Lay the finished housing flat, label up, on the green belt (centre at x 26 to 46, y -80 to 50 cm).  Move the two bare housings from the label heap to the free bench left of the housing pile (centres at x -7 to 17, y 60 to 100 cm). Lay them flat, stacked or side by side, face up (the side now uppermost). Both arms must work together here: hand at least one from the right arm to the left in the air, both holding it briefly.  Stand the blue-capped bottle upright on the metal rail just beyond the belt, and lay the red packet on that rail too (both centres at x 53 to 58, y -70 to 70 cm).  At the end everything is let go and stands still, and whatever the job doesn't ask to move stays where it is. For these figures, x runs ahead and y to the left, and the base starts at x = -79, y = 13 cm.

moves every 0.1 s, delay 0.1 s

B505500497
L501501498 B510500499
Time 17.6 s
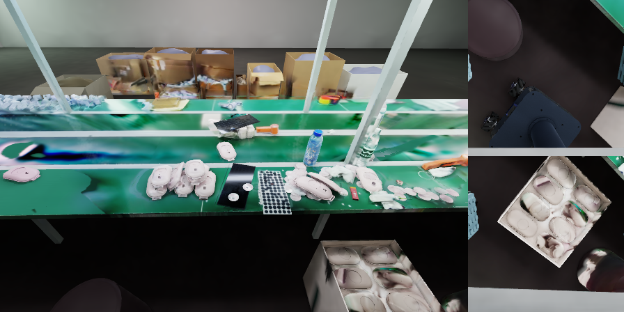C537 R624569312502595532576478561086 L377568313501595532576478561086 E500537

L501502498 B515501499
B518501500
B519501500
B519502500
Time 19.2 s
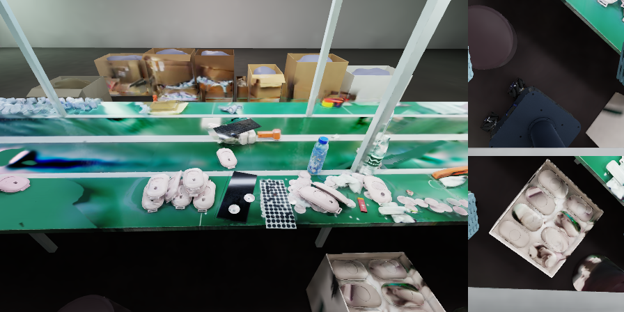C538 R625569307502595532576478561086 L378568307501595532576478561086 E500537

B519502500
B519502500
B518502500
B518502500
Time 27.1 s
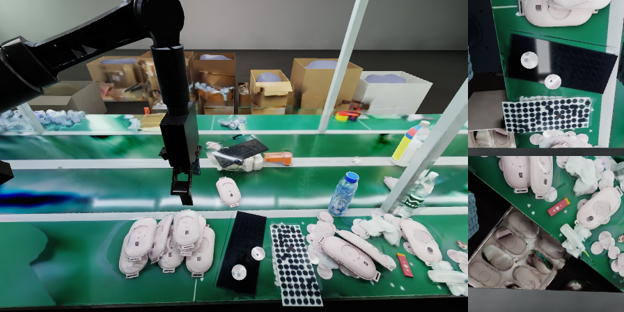C537 R622571313501595532576478562086 L478598334500600502501498600086 E500537

L516509493
L506503497
hold
hold
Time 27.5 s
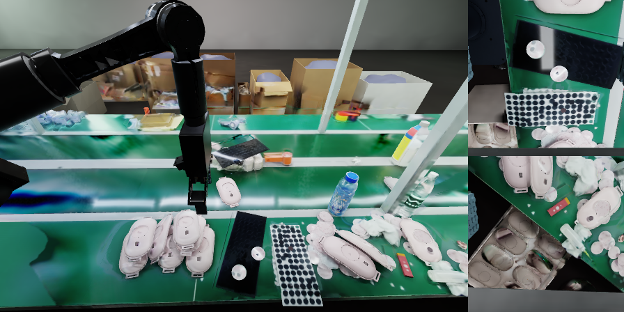C537 R622571313501595532576478562086 L481599333500600501500499600086 E500537

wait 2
R500502502499500500500
R500505506497498502500
R500510513494497504500
R500517519491496505500
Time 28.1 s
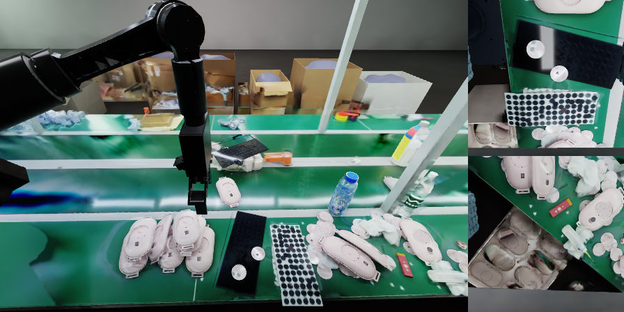C537 R622573317497596527575485565086 L481599333500600501500499600086 E500537

R500524524488495507500
R500532529486495508500
R501542532485495509500
R503553533485496509500
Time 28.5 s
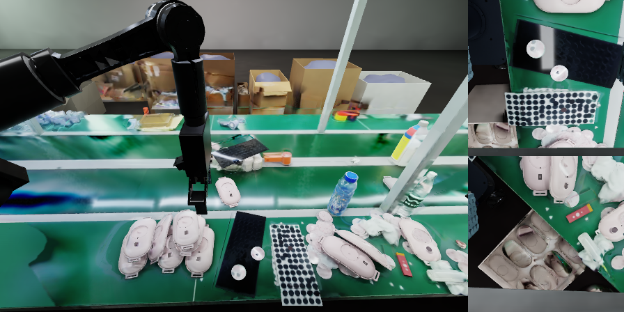C537 R622585328485598509570504571086 L481599333500600501500499600086 E500537

R505564531485497509500
R506574526485498509500
R507582520485500509500
R509587512486501508500
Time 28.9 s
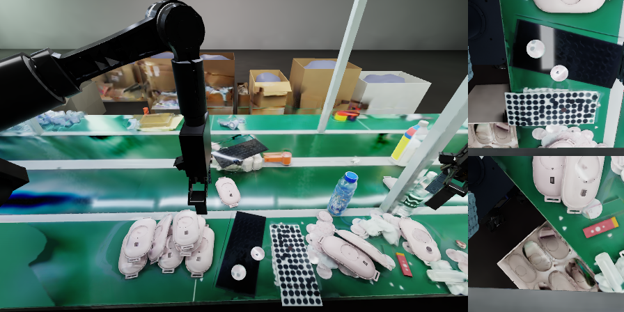C537 R625614340472595488566528570086 L481599333500600501500499600086 E500537

R510589503487501506500
R511588494488501504500
R511582487489502503500
R511573482490502502500
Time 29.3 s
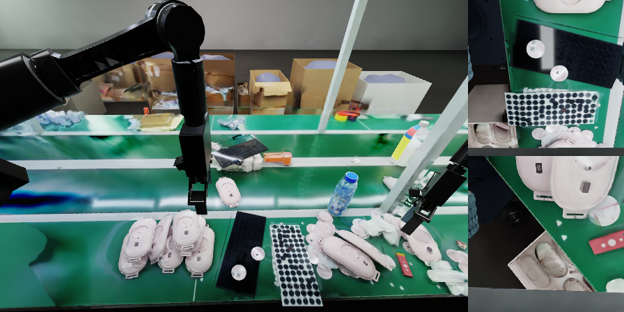C537 R630650339464590473564544563086 L481599333500600501500499600086 E500537

R509560480492501501500
R507544483495501501500
R504526489
R501510495
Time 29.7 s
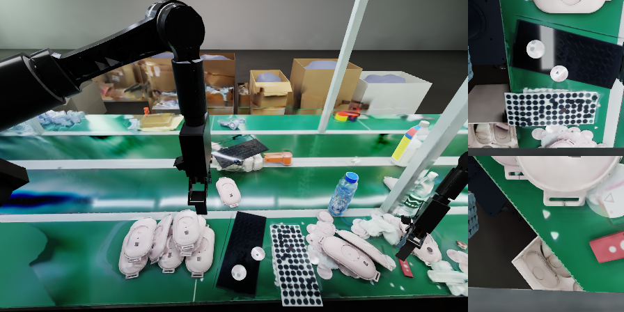C537 R633669332463587467564550558086 L481599333500600501500499600086 E500537

R500502499
hold
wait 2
R501506498500499500481
R501511496500498501481
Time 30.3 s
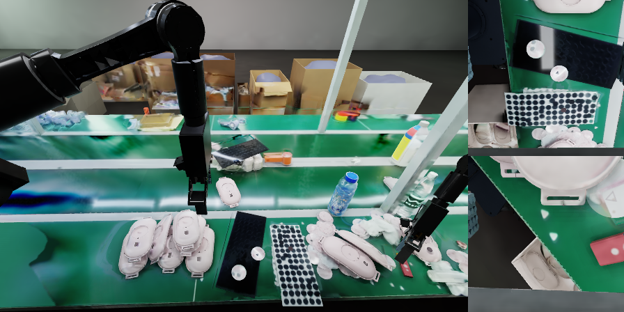C537 R633670332463587467564550559082 L481599333500600501500499600086 E500537

R501510496500499501485
R500511495500499500491
R500513495501499500494
R499511496501499501493
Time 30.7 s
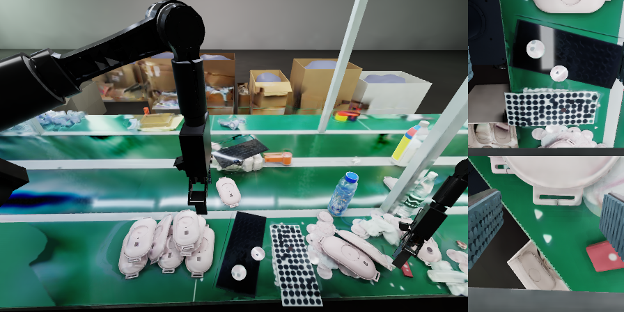C537 R633675330463587467562550560056 L481599333500600501500499600086 E500537

R498510495
R496512495
R497510496
R498507497
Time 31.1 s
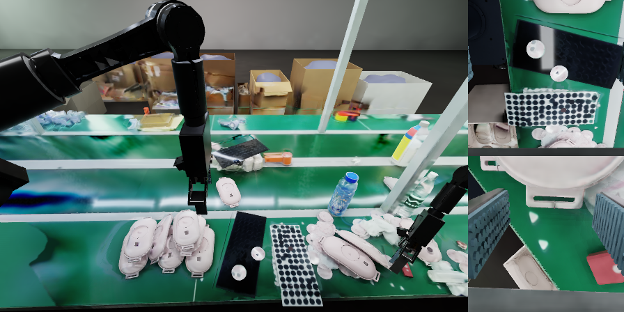C537 R632679329462586467561550561054 L481599333500600501500499600086 E500537

R498505498
R499503499500500500466
R500501500500500500466
R500500500500500500476
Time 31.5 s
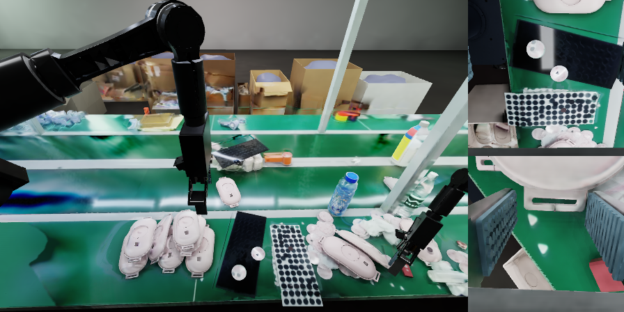C537 R632680328462586467561550561036 L481599333500600501500499600086 E500537

R500500500500500500484
R500501500500500500484
R500501500500500500484
R495485500500499499490
R490471500501498499490
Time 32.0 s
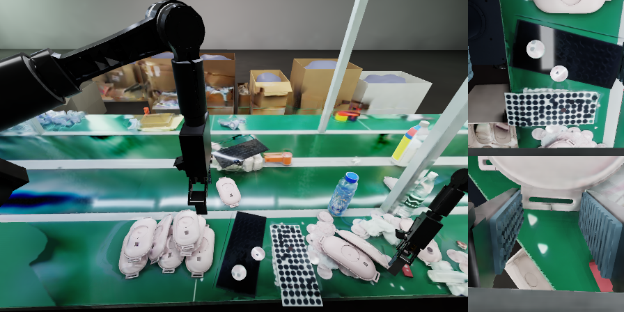C537 R631678327463587466562550561036 L481599333500600501500499600086 E500537

R475467501505494498490
R462469501507491497490
R456469502509489497490
R456470502509489496490
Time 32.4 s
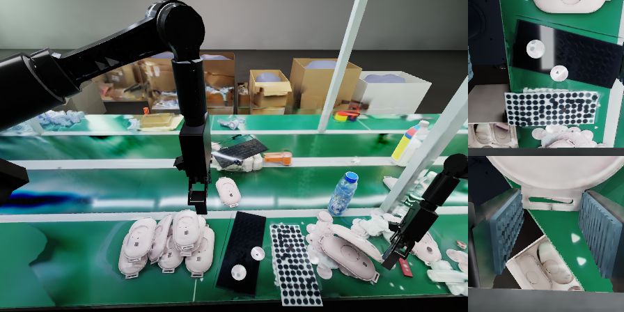C537 R616665328470590470556542572036 L481599333500600501500499600086 E500537

R455470502508490496490
R454470502508490497490
R454470502509489497490
R454471502509489496490
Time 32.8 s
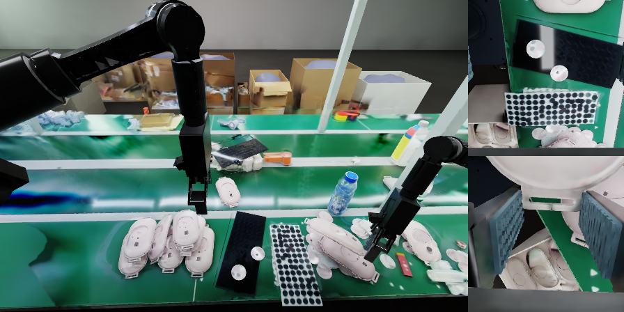C537 R597652328478595477546530583036 L481599333500600501500499600086 E500537

R455471502508489496490
R454470502508489497490
R453470502508489497490
R453470502508489496490
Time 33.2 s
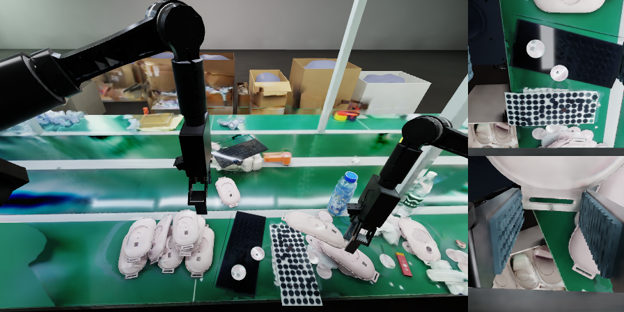C537 R578640329486598486534518592036 L481599333500600501500499600086 E500537

R453470502509489496490
R453470502509489496490
R453470502508489496490
R452470502508489496490
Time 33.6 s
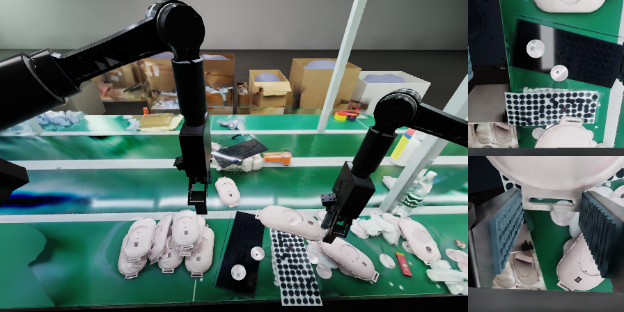C537 R558627330494600497520504598036 L481599333500600501500499600086 E500537

R452470502508489497490
R452470501508489497490
R452470501508490496490
R452470501509490496490
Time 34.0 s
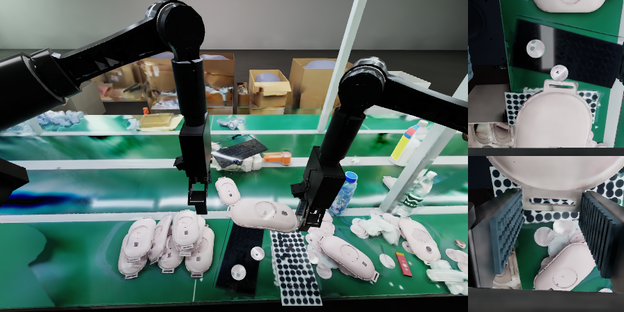C537 R536613331499600510503490599036 L481599333500600501500499600086 E500537

R472483500505494498490
R492496500
hold
hold
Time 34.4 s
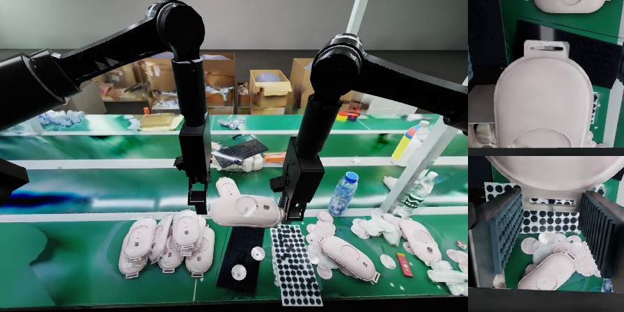C537 R531610331500599512500488599036 L481599333500600501500499600086 E500537

hold
R499489502500498500490
R499478505500496500490
R499474505
R499474503
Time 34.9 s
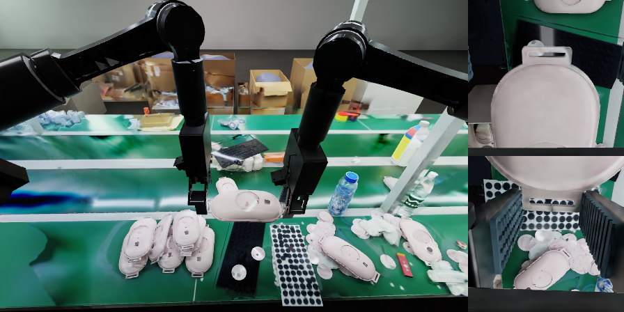C537 R531603333499599512497488599036 L481599333500600501500499600086 E500537

R499484501
R499496500
hold
hold
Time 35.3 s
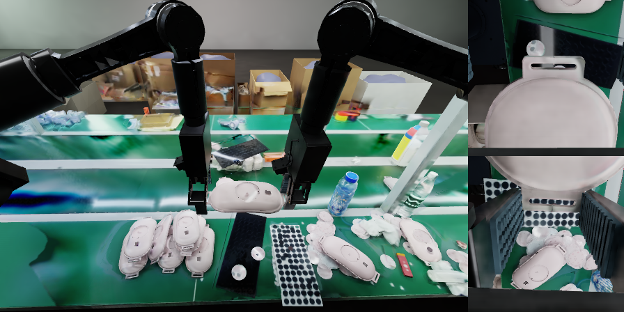C537 R531598333499599513497487599036 L481599333500600501500499600086 E500537

L500501500500500500460
L500501500500500500460
L500500500500500500460
L500501500500500500462
L500501500500500500482
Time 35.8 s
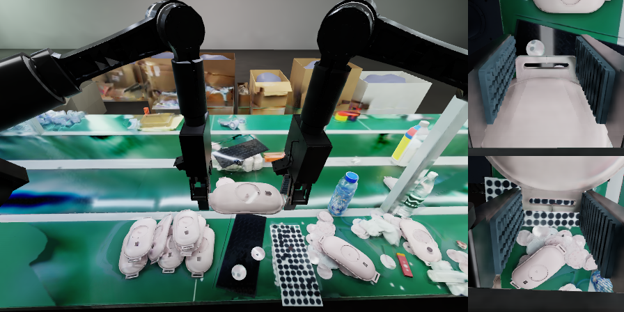C537 R531598332499599512495488599036 L481599333500600501500499600036 E500537

L500500500500499500484
L500500500500499500484
L500500500500500500484
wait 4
R500500500500500500517
